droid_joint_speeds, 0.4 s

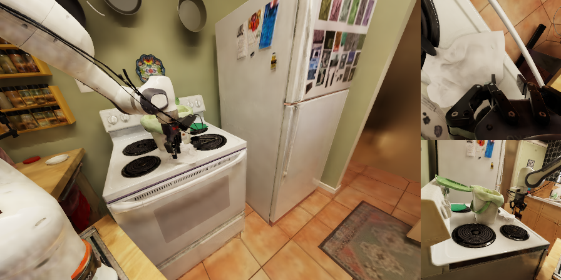R joints 7 -12 3 -143 3 134 -108, 446 77 64, 1 0 -100, -90 -43 0, 46. Camera 83 -403 392, 73 54 -43, 56 -82 -9

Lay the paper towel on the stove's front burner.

[0.00, 0.13, 0.00, -0.05, 0.00, 0.18, 0.00, 0.49]
